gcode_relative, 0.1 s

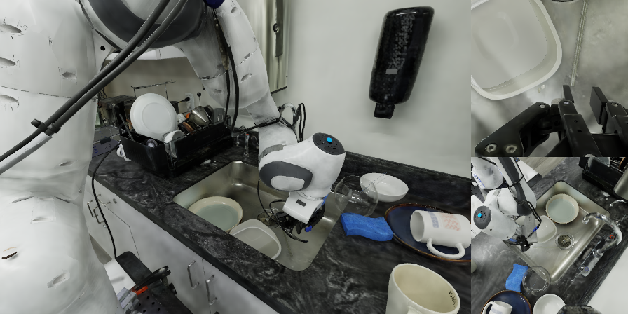R 511 -131 -23, 15 25 -96, 76 -65 -5, 25. Camera 4 -368 498, 66 60 -44, 66 -75 -5

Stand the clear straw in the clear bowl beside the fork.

G91 G1 X0.0 Y0.0 Z0.0 A-0.1 B-0.1 C-0.2 S24.7
